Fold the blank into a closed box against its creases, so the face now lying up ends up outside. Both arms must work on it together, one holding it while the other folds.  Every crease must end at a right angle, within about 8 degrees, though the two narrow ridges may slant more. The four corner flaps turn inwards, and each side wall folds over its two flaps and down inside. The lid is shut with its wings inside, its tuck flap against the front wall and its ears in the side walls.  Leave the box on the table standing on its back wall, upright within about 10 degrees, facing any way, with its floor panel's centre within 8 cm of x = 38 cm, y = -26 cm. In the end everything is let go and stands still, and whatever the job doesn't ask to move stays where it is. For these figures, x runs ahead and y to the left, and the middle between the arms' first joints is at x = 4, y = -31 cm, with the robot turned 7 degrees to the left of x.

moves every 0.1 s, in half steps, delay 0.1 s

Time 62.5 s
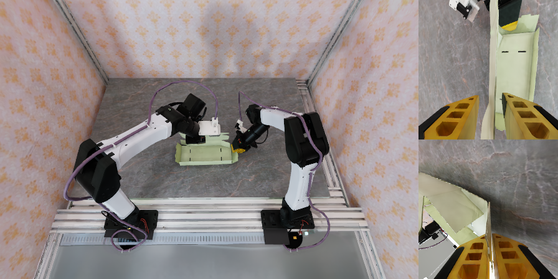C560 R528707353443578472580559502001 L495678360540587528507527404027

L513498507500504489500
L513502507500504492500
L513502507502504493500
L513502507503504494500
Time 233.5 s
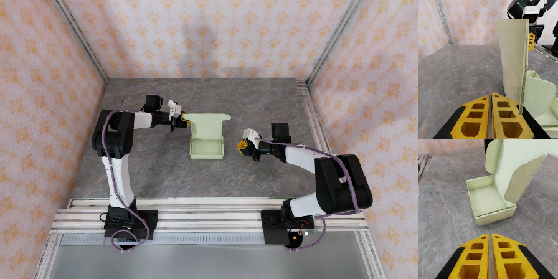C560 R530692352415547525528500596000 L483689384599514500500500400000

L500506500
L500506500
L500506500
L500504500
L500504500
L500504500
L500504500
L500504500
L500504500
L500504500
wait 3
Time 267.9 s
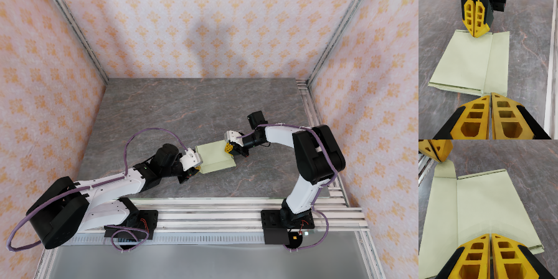C560 R518701352422562494492500600000 L489697331573561531540499408000

L489554488
L493542490
L497538491
L500534494
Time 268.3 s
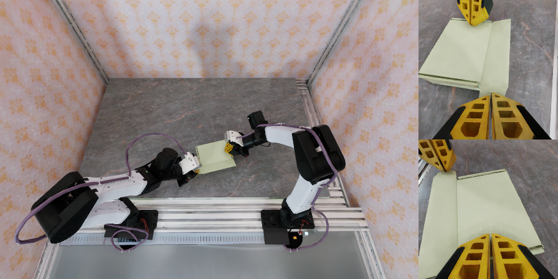C560 R518701352422562493492500600000 L488702330573561531540499408000

L500540492
L496540490
L499536490
L499534490
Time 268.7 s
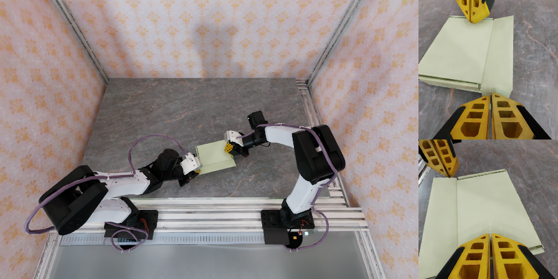C560 R518701352422562493492500600000 L489705331573560532540500408000

L499532490
L497532491
L496528490
L493526490
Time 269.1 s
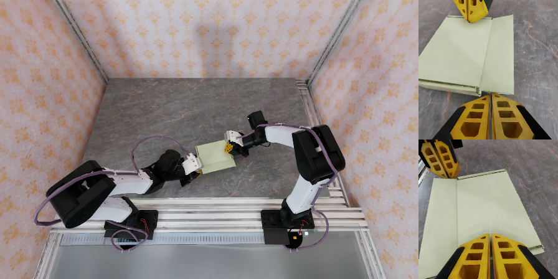C560 R518701352422562493492500600000 L491706332574560531539500408000

L490524490
L489524488
L489524488496500504500
L489524488496500504500
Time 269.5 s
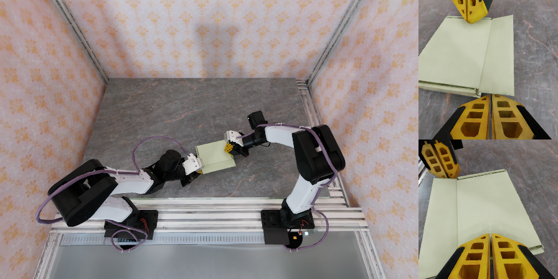C560 R518701352422562493492500600000 L491706332574559532539500408000

L489522488
L492514491
L496506496
hold
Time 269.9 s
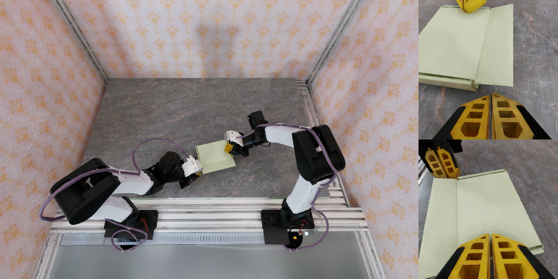C560 R518701352421562493492500600000 L490709330573561531539499408000

hold
hold
hold
L497500494497494503514
L496496490497486503505
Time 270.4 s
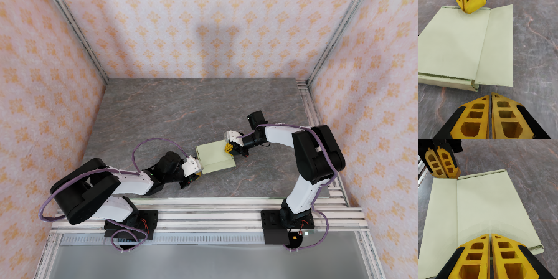C560 R518701352421562493492500600000 L490709330573561531539499408003

L492494486496480504500
L488490487496476507500
L485492495496478507505
L485498495493470507505
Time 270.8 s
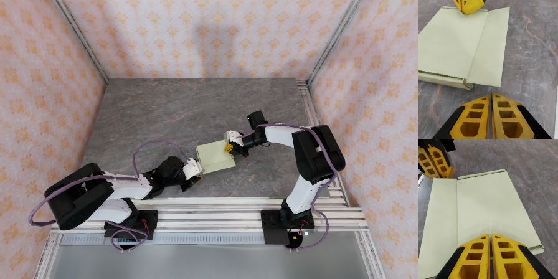C560 R518701352421562493492500600000 L490708327571561534544499410001

L483502494493462507505
L486502494494466506505
L483498497494460506506
L482498501494454506505
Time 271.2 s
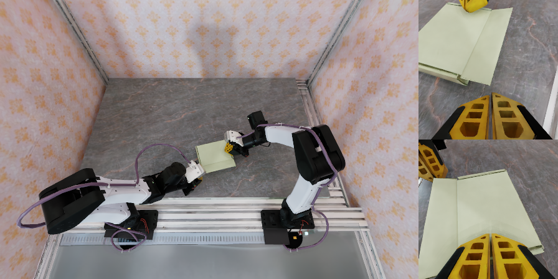C560 R518701352421562493492500600000 L490707325564564542556498417002

L484496501496458504500
L486490505497454503505
L490484510500448503505
L497478511501458501500
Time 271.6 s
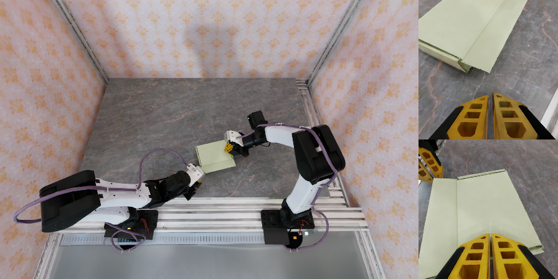C560 R518701352421562493492500600000 L489709322556567549568498426004

L498480516503454500505
L493490515500448503505
L493496510501442504507
L497492508503440503500
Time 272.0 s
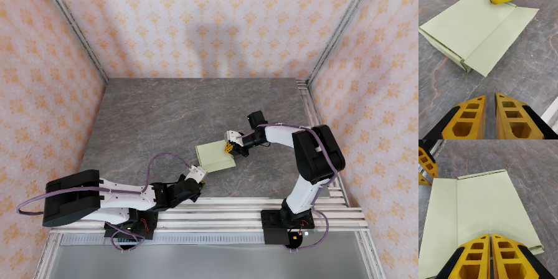C560 R518701352421562493492500600000 L491707320545567559581497442011

L491492511504436502506
L487492512504436504500
L483492514508436503507
L481494515513438505506
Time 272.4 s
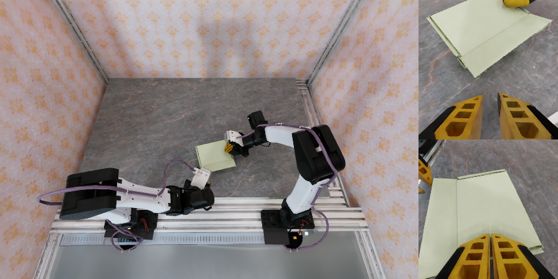C560 R518701352421562493492500600000 L494707319531567568592495462018

L478494515518440507508
L477494517521442508506
L477488517522442509508
L476486515524442510505
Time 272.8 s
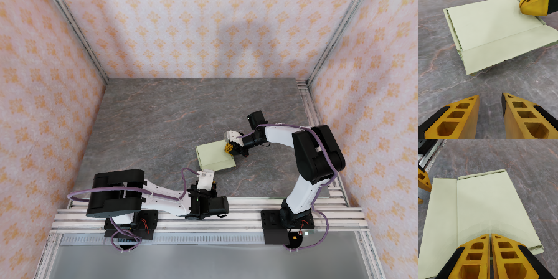C560 R518701352421562493492500600000 L497708319514564576599493488028

L469484514521458513500
L459482512518474513500
L453478512515486516500
L463480511514492517500
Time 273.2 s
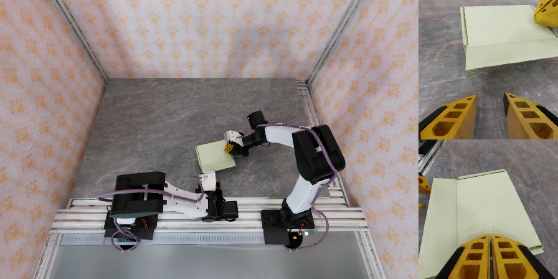C560 R518701352421562493492500600000 L498709320500560580599491507031

L469480511512496519500
L473482509510498519500
L477484508508500517500
L482488504505500514500
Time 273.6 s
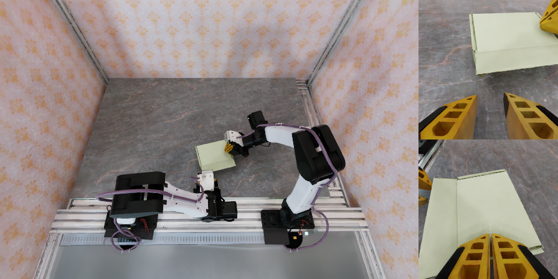C560 R518701352421562493492500600000 L496707321496557582599493509031

L486492503503500511500
L490496501500500508500
L494500500
hold
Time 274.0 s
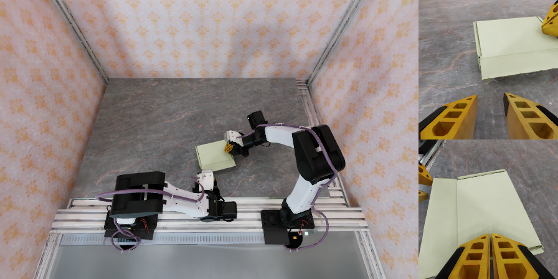C560 R518701352421562493492500600000 L494706321494556583600497509031

hold
hold
hold
L501504504500496500496
R500502500 L500506511501492501500
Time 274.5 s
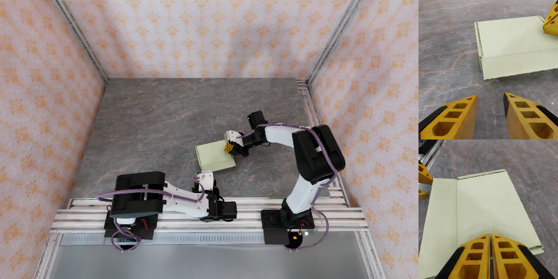C560 R518701352421562493492500600000 L494706321493556583600498509031

L498508516501488501500
L495506513503490503500
L491506517504488502500
L490504518504488502500
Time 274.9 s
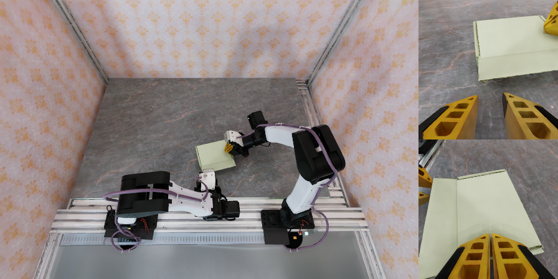C560 R518701352421562493492500600000 L495707322491555583599499512028

L488504520504488502500
L487504521507488502500
L488504522507488502500
L490504518506492503500
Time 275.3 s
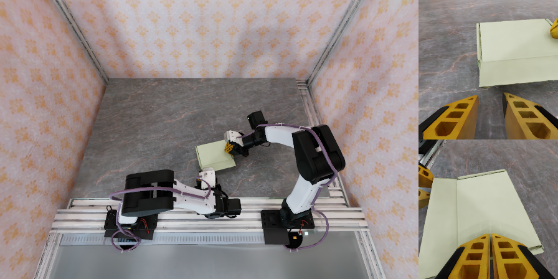C560 R518701352421562493492500600000 L494708324486554583599499517028

L490504518504492502495
L490504518506492500495
L490504515506492500500
L491504511504494502500
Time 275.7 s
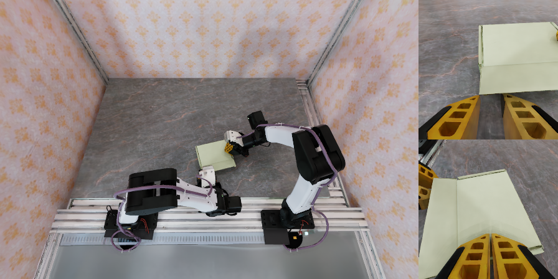C560 R518701352422562493492500600000 L494708326483552584598499520024

L493502507
L494500506
L493500507
L493502507
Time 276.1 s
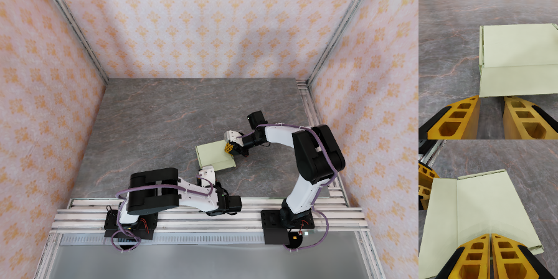C560 R518701352422562493492500600000 L494708327483552584598499521024

L494502506
L496502504
hold
hold
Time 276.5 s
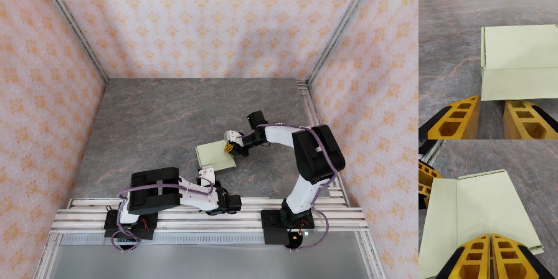C560 R518701352422562493492500600000 L493708327481551584597499522024

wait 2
L496500498
L494500497
L493500498500500500494
L492500497500500500494
L489500497
L487500495
L487500495
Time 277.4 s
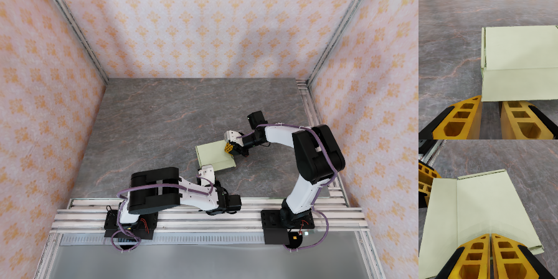C560 R518701352422562493492500600000 L493708327481551584597499522019

L487500495
L487498495500500500495
L487498495500500500495
L490496496
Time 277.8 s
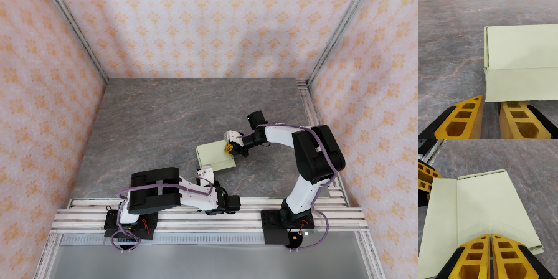C560 R518701352422562493492500600000 L492709327481551584597499523015

L489496494
L487496495
L487496495
L489496494
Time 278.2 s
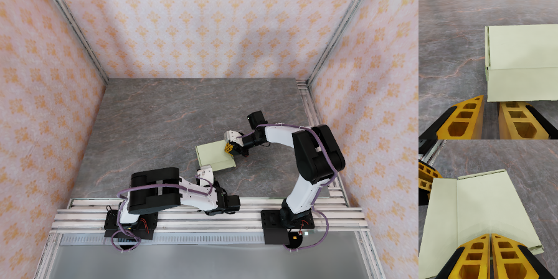C560 R518701352422562493492500600000 L491709327480551584597499523014

L490494496
L493494496
L496492496
L502490496
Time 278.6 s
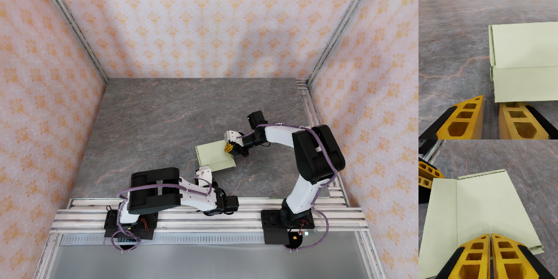C560 R518701352421562493492500600000 L489710327480550584597501523014

L501492499
L501496499
hold
hold
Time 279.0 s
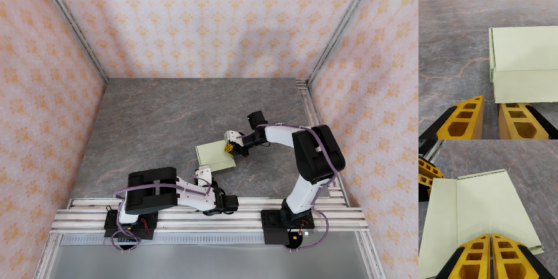C560 R518701352421562493492500600000 L490708327480551584597499523014

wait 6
L500500500500500500495
L500500500500500500495
hold
hold
hold
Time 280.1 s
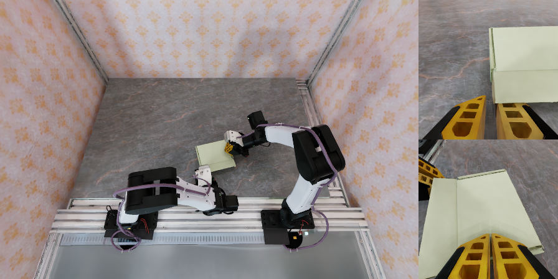C560 R518701352421562493492500600000 L490708327480551584597499523009

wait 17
L500500500500500500507
L500500500500500500507
hold
hold
hold
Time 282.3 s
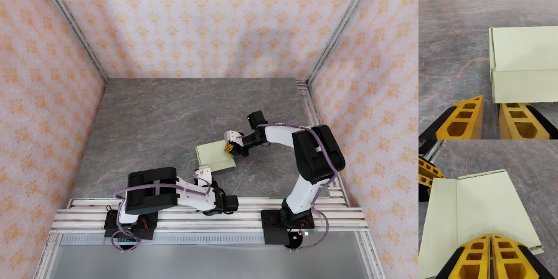C560 R518701352421562493492500600000 L490708327480551584597499523015

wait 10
L504496490499502499500
L509492480497502497500
L512484466493504496500
L514476459489504494500
L515458466485518493494
L510444476480530494494
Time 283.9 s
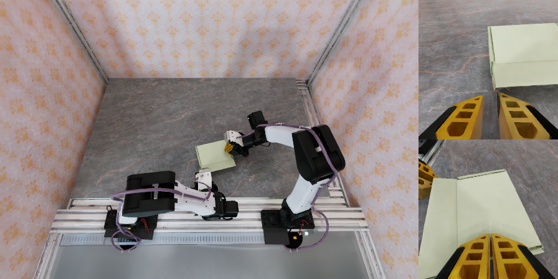C560 R518701352421562493492500600000 L491705322485552584598498519013

L503450494483542497494
L508466509487552501500
R504488493500504500500 L518486519491558503493
R507474487501508499500 L528490529494560500495
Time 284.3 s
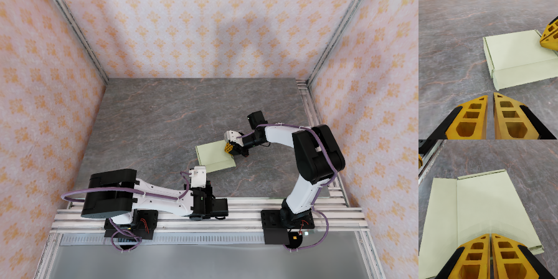C560 R518701352421562493492500600000 L486697322501557582600500498000

R519470471503524500500 L539490535499562496500
R531466457503538500500 L547488538500566492500
R536462454503550500500 L553486541503568489500
R533456468506556500500 L557480542506572486500
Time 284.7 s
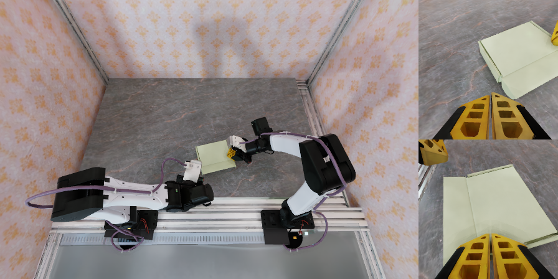C560 R522701344422563499501503600000 L483699328515560579597504478000

R524458488511560503500 L561472541507574482500
R519462493513562505500 L564464541509576480500
R513468496513562507500 L566462540510578479500
R514468500513564507500 L566460540512582478500
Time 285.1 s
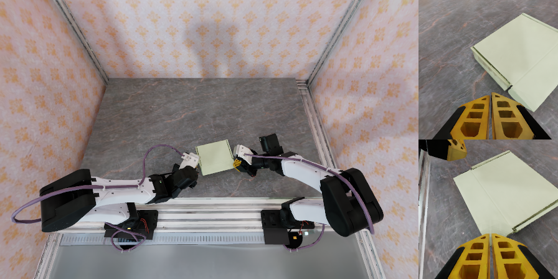C560 R528701333427566519529504596000 L482701337535563569588504452000

R516466502514566509500 L561464538513584476500
R517464506514566509500 L560466534515582478500
R514464517514554509500 L560468517516570479500
R511466529513542510500 L561466514516564479500
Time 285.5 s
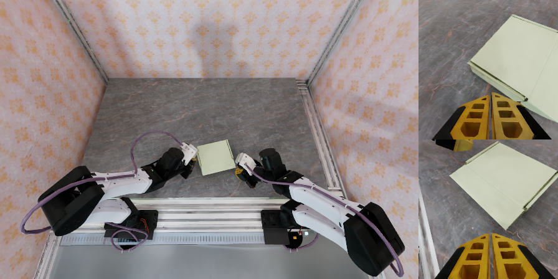C560 R529701327434566535548502588000 L482703343550564558575500434000

R509470533510530507500 L559456518519558476500
R507472527510520507500 L550454529519552476500
R500468523513512510500 L550448532520548475500
R497466520513510510500 L552444528523540475500
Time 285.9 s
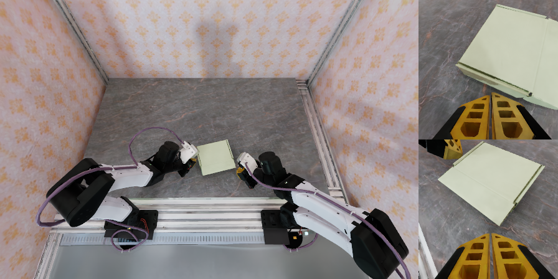C560 R531701329438567542558502582000 L483706344561565545561497421000

R495470518513506507500 L549450525522536476500
R494476514511504506500 L545456524520534478500
R496484510507500504500 L540460528520532478500
R496488507506500503500 L540460528520528478500
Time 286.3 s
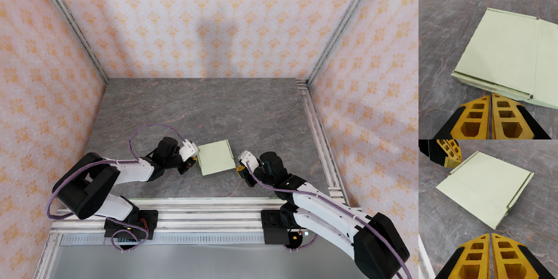C560 R531698330439564547561501579000 L485707346567564538553496415000

R496490504 L539456523520524478500
R497494503 L538452522522520479500
R499496501 L536448523522518479500
R499496501 L535450525522516479500
